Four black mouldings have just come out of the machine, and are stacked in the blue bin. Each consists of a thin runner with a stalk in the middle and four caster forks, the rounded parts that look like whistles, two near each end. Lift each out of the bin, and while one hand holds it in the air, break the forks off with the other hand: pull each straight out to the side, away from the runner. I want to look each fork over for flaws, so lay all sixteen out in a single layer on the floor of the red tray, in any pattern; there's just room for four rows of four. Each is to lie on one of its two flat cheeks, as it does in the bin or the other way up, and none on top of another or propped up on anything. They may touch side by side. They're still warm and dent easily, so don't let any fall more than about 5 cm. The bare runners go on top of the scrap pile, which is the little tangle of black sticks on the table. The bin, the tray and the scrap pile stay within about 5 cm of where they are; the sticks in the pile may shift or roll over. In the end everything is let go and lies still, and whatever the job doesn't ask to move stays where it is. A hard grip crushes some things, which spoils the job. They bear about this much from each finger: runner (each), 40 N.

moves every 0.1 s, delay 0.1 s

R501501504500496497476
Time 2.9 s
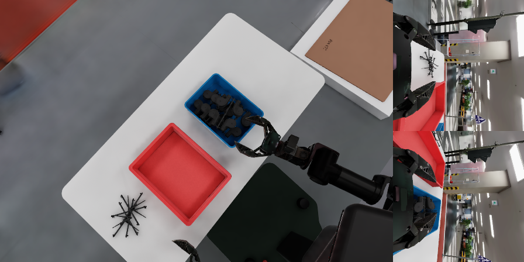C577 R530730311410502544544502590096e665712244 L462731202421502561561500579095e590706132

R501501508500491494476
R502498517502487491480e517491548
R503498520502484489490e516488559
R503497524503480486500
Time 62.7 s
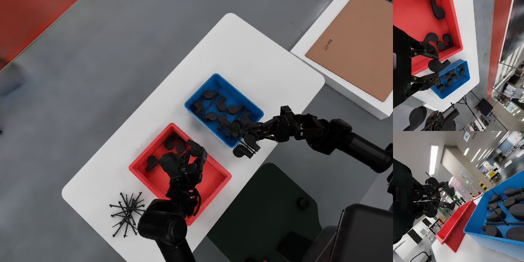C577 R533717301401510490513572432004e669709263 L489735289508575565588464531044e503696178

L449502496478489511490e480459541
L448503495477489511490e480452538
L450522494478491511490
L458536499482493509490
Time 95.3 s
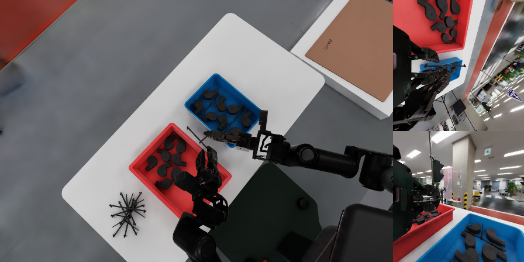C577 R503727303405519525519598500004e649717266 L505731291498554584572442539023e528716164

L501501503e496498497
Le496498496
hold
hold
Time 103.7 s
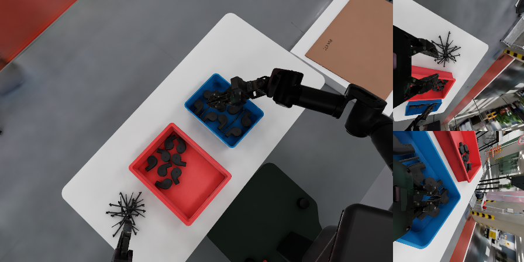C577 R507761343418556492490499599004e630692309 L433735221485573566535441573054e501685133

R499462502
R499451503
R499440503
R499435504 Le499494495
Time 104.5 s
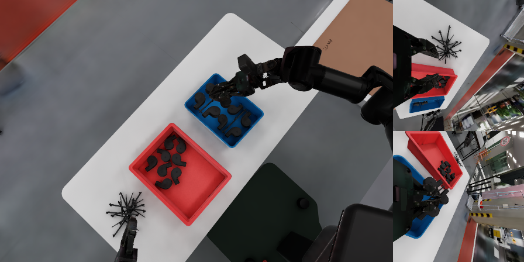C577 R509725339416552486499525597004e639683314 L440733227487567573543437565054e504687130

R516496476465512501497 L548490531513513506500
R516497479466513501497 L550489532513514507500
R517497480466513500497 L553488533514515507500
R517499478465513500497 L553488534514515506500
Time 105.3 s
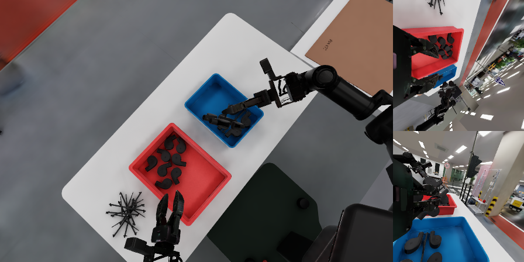C577 R521720319407527475522595523004e652697299 L480723254512533594574434514054e518700128

R517501475465513500497 L557489534514515506500
R518501474465512500497 L556489534514516506500
R518501473466511500497 L555489536514515506500
R517500474466512500497e525514449 L552490538513513505500
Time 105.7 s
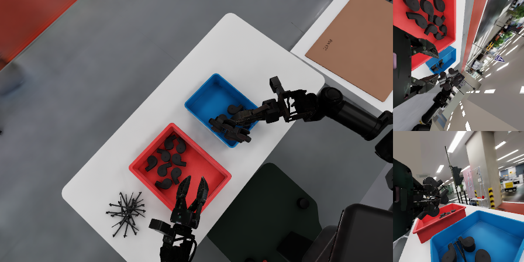C577 R527718310403515481521593469004e662704284 L502719268529516594580442485054e521705134

R515499476471510500497e520512451 L543494539509510503500
R513498479475508501497 L531498539505506501500
R510498486482506501497 L520499532502503500500
R508499489487504500497 L514500524
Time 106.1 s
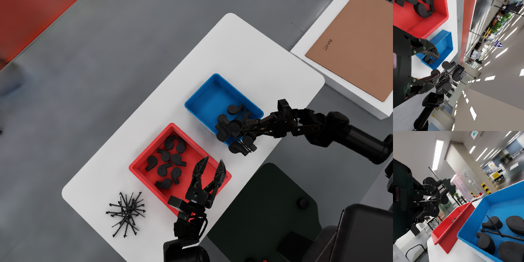C577 R532718302401509489514575436004e669708269 L515718283538509592579446473054e523710144

R504499495494503500497 L506500512e504505512
R502499498e499503491 L503500503e504503505
Re498503495
R501498501
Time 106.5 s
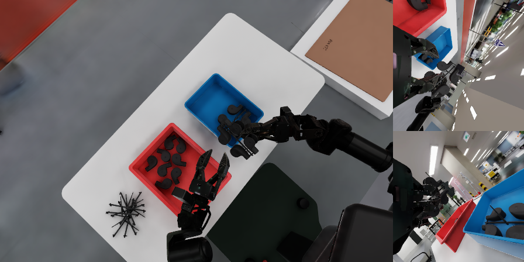C577 R533718301401509491513571431004e670708264 L516718287538509592580446473054e523712149

hold
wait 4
L505501509501501500500
L509501518501502499500
L511500523502503499500
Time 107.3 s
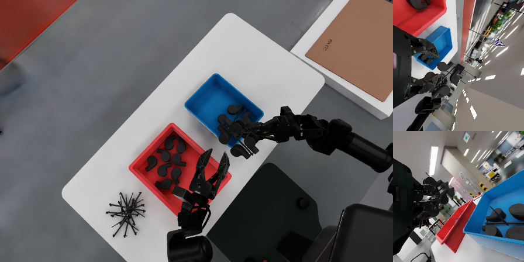C577 R533717301401509491513572431004e670708264 L518719290539508592579445471054e523712152

L509501522502503499500
L509501519
L508500517
L507499515
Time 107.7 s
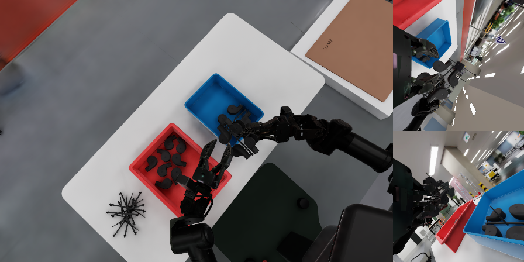C577 R533717301401509491513572431004e670708264 L521719297542507591577445468054e524713159

L506500514
L504499509
L501499503
L500499501
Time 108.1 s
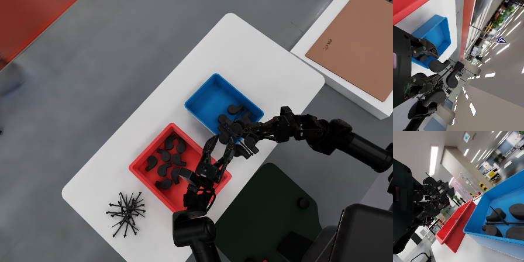C577 R533717301401509491513572431004e670708264 L523719301542506591577445468054e524714162

hold
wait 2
L500499501500500500478
L500499501500500500478
L500500500500500500484
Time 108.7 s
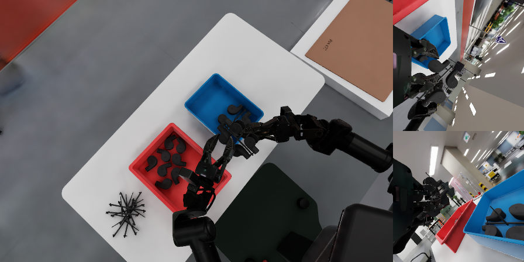C577 R533717301401509491513572431004e670708264 L523719301542506591577445468044e524714162

L500500500500500500489
L500500500500500500489
L500500500500500500489
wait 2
L496507498
L492515496
L488521494498500501490
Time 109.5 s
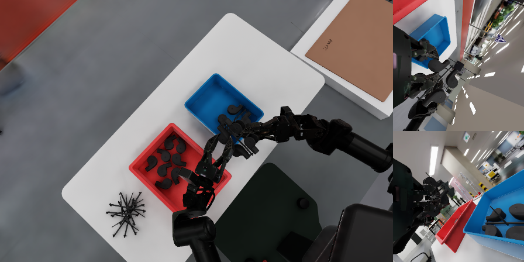C577 R533717301401509491513572431004e670708264 L522721300542505590577446467044e523714162

L487522493497499501490
L487514493495500505490
L484510491491500509490
L478505490487500514490
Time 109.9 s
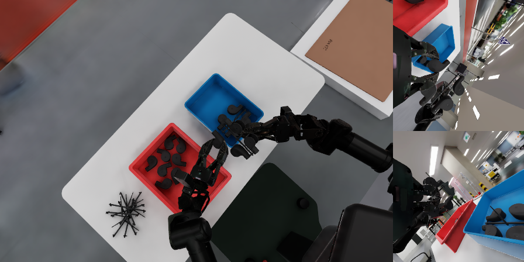C577 R533717301401509491513572431004e670708264 L516729297541517590581448473044e519711161

L475503489484501516490
L472503487482501519490
L470503487482501520490
L471503487481501520490
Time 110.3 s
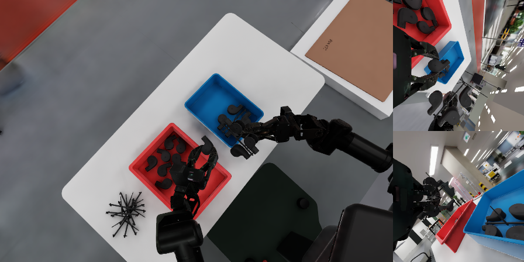C577 R533717301401509491513572431004e670708264 L505733291533550580592464485044e508703163

L470504487481501520490
L471503487481501520490
L470505486480501520490
L480523494484502516490
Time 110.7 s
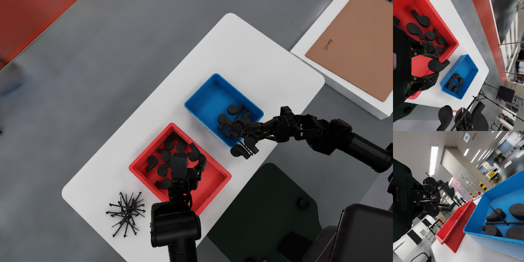C577 R533717301401509491513572431004e670708264 L492737284514578560599488492044e499694171

L488542501488501513490
L502553502492501506490
L510550506497501501490
L507542502
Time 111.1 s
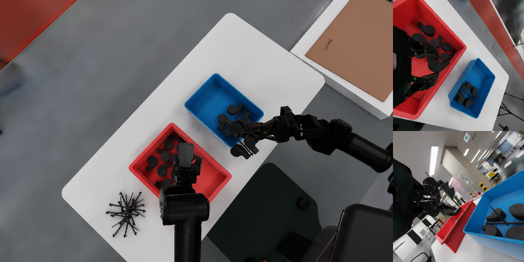C577 R533717301401509491513572431004e670708264 L489754287505585552600500492044e499692178

L506534499e504505498
L502524499e501502498
L499521498
L499518499
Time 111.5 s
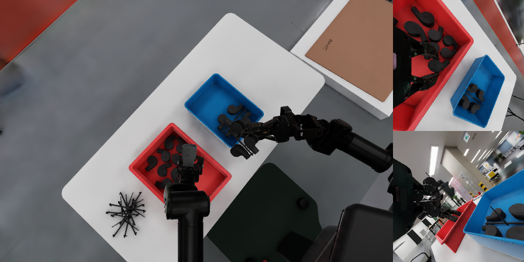C577 R533717301401509491513572431004e670708264 L490765287505585552600499492044e501694178

L502518498
L503511498
L502505498
hold
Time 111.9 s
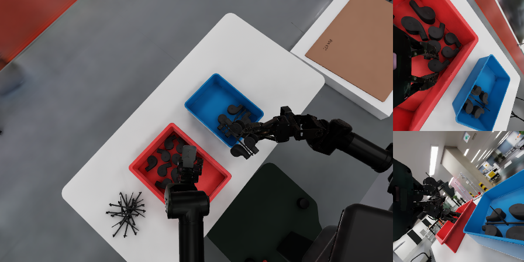C577 R533717301401509491513572431004e670708264 L490769286505586551600499492044e502695178

hold
hold
L501501500500500500514
L501501500500500500507
hold
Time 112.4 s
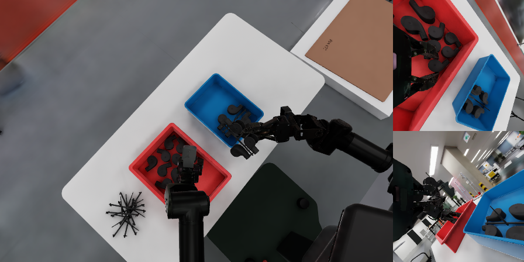C577 R533717301401509491513572431004e670708264 L490769286505586551600499492050e502696178

hold
hold
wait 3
L500491500
L500482500
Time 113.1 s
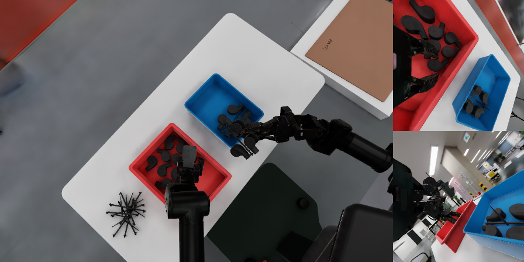C577 R533717301401509491513572431004e670708264 L491769286505586551600499492050e501695178

L498472501
L496469501
L494459499
L491450495
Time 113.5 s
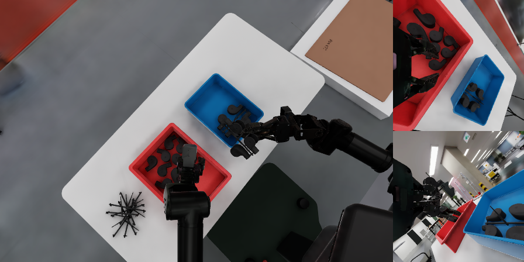C577 R533717301401509491513572431004e670708264 L491758285506586550600498491050e498692176

L492440493506504500500
L497436491510508498500
L507455492515513498500
L517473496520518497500
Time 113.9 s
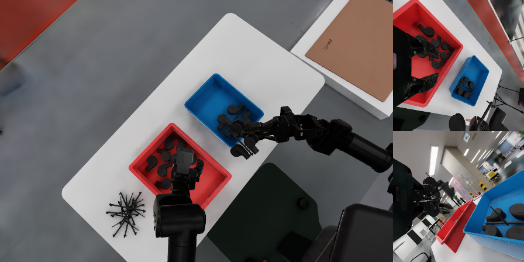C577 R533717301401509491513572431004e670708264 L491734283514578562598498480050e494686167

L525490490520519495500
L525492489519519495500
L525492489519519495500
L523492490520519495500
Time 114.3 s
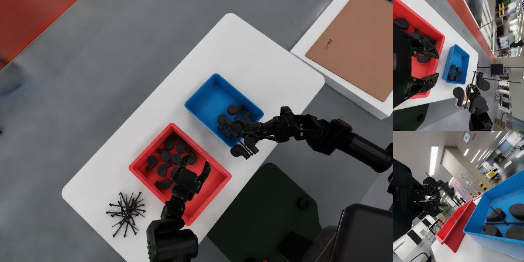C577 R533717301401509491513572431004e670708264 L502727281540554574587503451050e495687151

L522493490519518495500
L520492492519518495500
L520490493520518495500
L519490494519517495500
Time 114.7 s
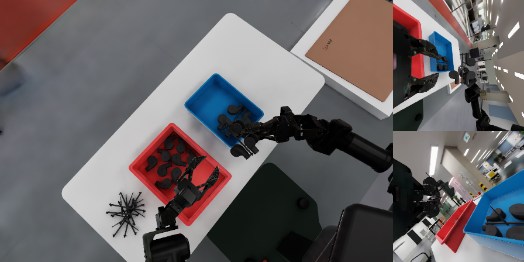C577 R533717301401509491513572431004e670708264 L514722277565528571570516430050e500692151

L521494501516514496500
L524495508513511496500
L522499511507506498500
L517502513
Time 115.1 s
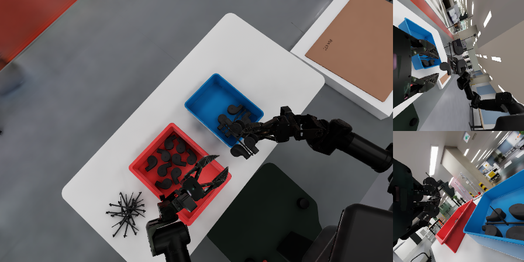C577 R533717301401509491513572431004e670708264 L524720279577512563558527423050e504699159

L509500508
L504499503
hold
hold
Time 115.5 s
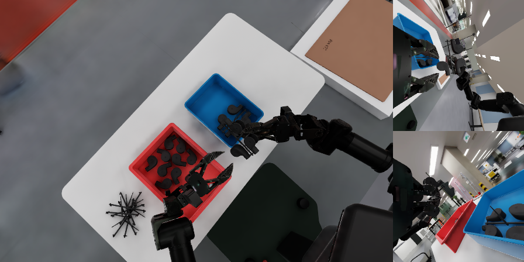C577 R533717301401509491513572431004e670708264 L526720281577512563558527423050e505701161

L507500505
L514501510500499500500
L518501511
L516502510
L514502510
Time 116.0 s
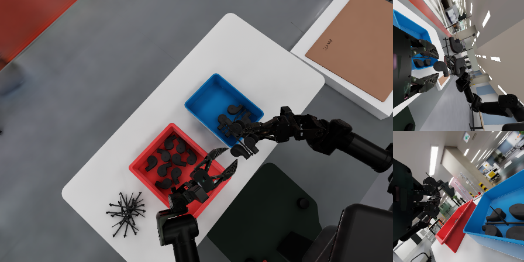C577 R533717301401509491513572431004e670708264 L531721285576512564559527424050e506702163

L513501509
L508500505
L503499502
hold
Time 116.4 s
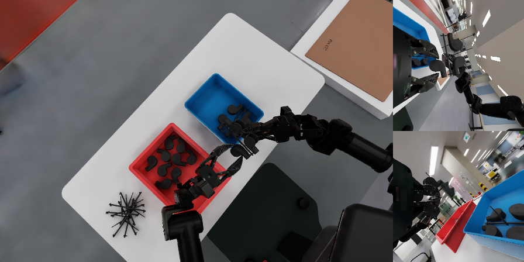C577 R533717301401509491513572431004e670708264 L535722287576512563559527424050e507702165

hold
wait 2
L500500500500500500477
L500500500500500500477
L500500500500500500483
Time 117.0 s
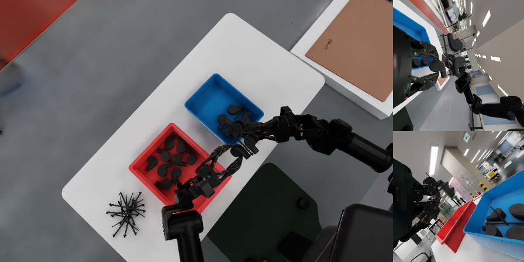C577 R533717301401509491513572431004e670708264 L535721288576512563559527424040e507702165

L500500499500500500489
L500500500500500500489
L500500500500500500489
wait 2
L496508497
L492515495
L489521494498499500490
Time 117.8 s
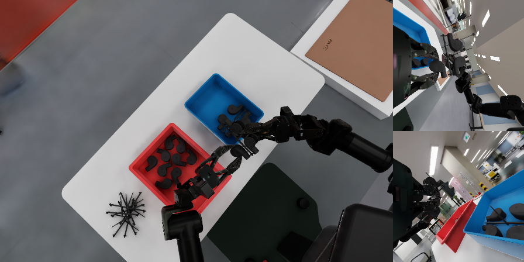C577 R533717300401509491513572431004e670708264 L533724287577512563558527424040e507703165

L488520495498498500490
L486513494494494500490
L484508494490490501490
L482503492487487503490
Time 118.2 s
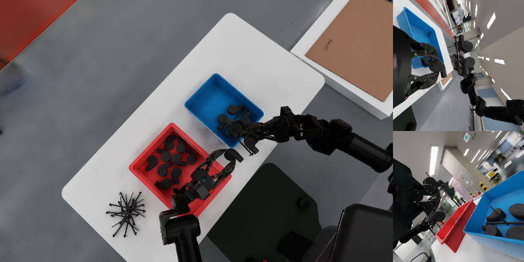C577 R533717301401509491513572431004e670708264 L527731285571519568565521427040e506701160

L481502491484484503490
L479501488482482503490
L479500488481482503490
L478500489481482504490
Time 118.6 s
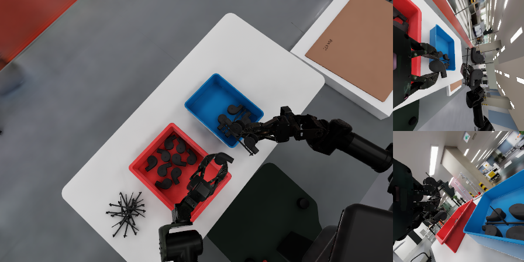C577 R533717301401509491513572431004e670708264 L517734280550542576583505444040e501694148

L477498490481482504490
L476498490481482504490
L475498491481482505490e495501520
L475497492481482505490e498507533
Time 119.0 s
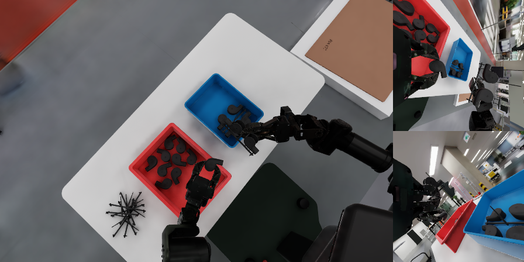C577 R533717301401509491513572431004e670708264 L507737275525567569595496469040e498690151

L476495494482481504490
L473496494482481504490
L473498494482481503490
L478516498484483502490
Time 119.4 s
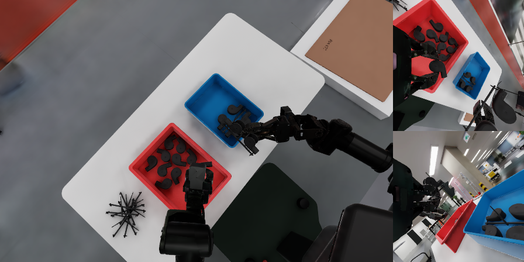C577 R533717301401509491513572431004e670708264 L499737272506584554600496495040e498693167

L478538497483482503490e495489532
L492552501488489502490e502500520
L504556505495497500490
L507543503
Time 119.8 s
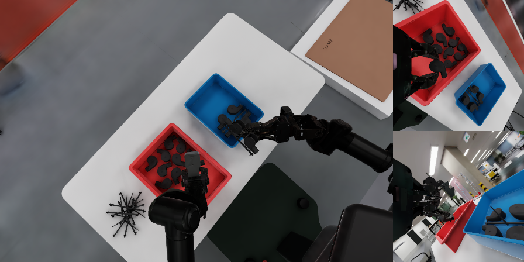C577 R533717301401509491513572431004e670708264 L494754273496591542599499511040e497690174

L506534499
L501525499e496496496
L500522497e495494497
L498518497
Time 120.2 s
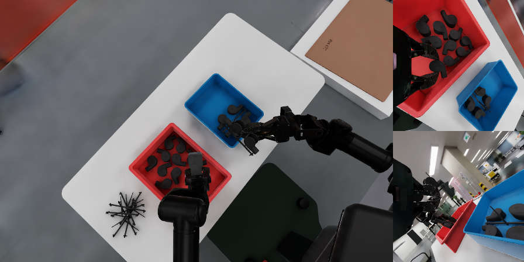C577 R533717301401509491513572431004e670708264 L496765273497591541599499510040e497691173

L499517498
L499511499
L500505498
hold
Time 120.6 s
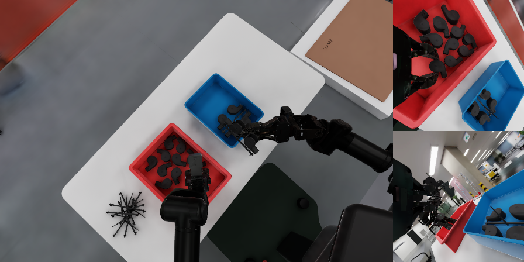C577 R533717301401509491513572431004e670708264 L495769273497591541599499510040e497691173

hold
hold
L500500500500499500514
L500500500500499500507
hold
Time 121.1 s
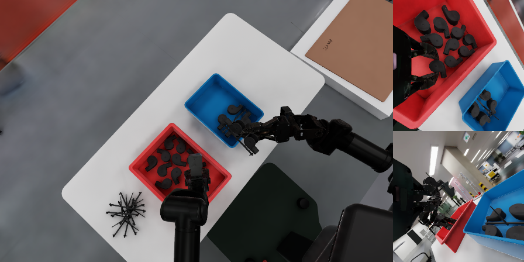C577 R533717301401509491513572431004e670708264 L495769273496591541599499511046e497691173

hold
hold
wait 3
L500492500
L500483500
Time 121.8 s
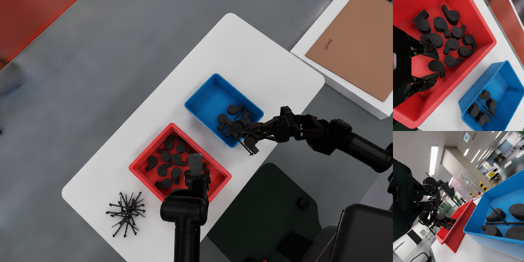C577 R533717301401509491513572431004e670708264 L496769272496592540599499511046e497691173

L499475502
L498472503
L495463500e488482501
L493454498e484475499
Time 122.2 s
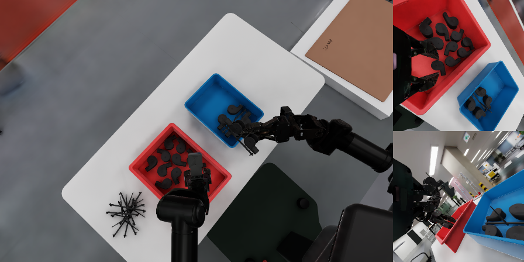C577 R533717301401509491513572431004e670708264 L497758272498592540599497511046e495688173

L489444495503502500500
L495438494505503498500
L509440501512506494500
L526447508518511490500e491483466
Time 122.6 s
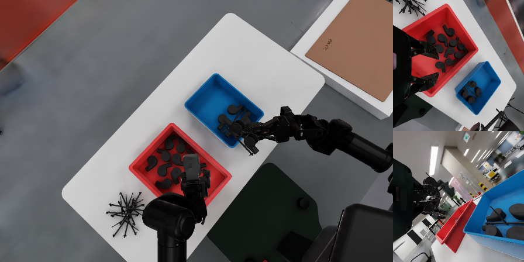C577 R533717301401509491513572431004e670708264 L497735270505588548599491505046e490679167

L536454508520512488500e495488460
L537458507520513488500
L540460507520513487500
L539461506520512487500
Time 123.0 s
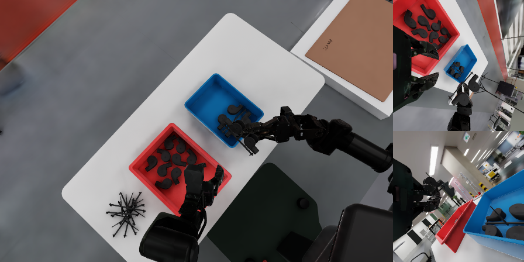C577 R533717301401509491513572431004e670708264 L513716275532566568595474481046e489677154

L539462506520512486500
L538463506520512486500
L535474511515510489500
L533485516511507492500
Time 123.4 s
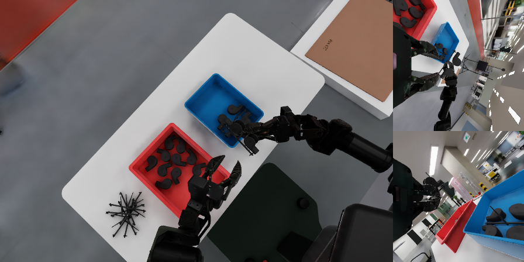C577 R533717301401509491513572431004e670708264 L529701279554538575584465457046e492681149

L526496518506504496500
L518506515e507517518
L508504509e505511511
L503500503
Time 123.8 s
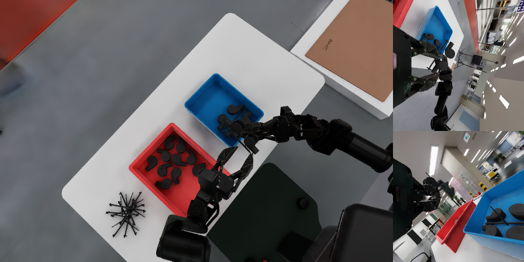C577 R533717301401509491513572431004e670708264 L537700285558532575580464452046e494686154

hold
hold
hold
L505503507500500500506
L510506515500500500506
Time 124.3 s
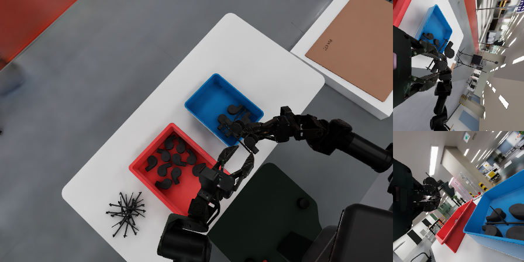C577 R533717301401509491513572431004e670708264 L537700286558532575581465453047e495688156

L513507515500500500505
L511506513
L510505512
L510505512
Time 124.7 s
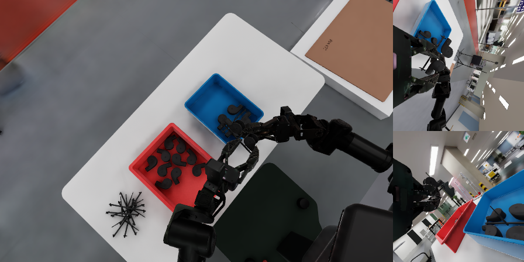C577 R533717301401509491513572431004e670708264 L542703292557532575581465453052e496691161

L506504507
L502502502
hold
hold
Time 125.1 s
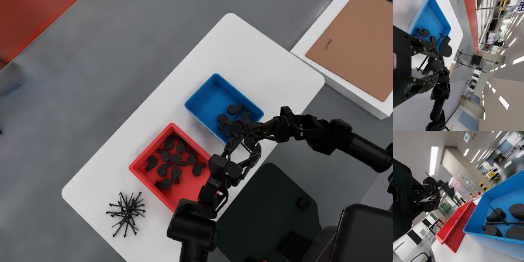C577 R533717301401509491513572431004e670708264 L543704294558532575581465453052e497692163

hold
L500500500500500500478
L500500500500500500478
L500500500500500500484
L501500500500500500490
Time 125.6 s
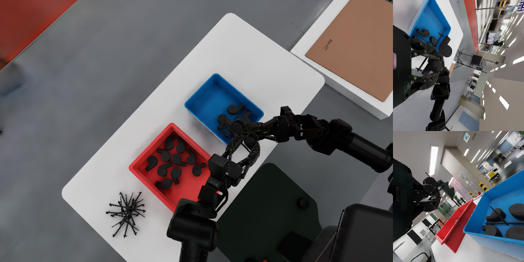C577 R533717301401509491513572431004e670708264 L543704294557532575581465453041e497691164

L501500500500500500490
L500500500500500500490
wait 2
L504492502
L508485504
L510477504
L508474502
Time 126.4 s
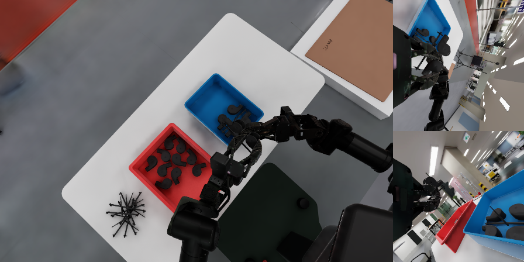C577 R533717301401509491513572431004e670708264 L546700295558532575581464453041e496690164

L491477491
L480477480
L464498473492495505490
L456516469485492509490
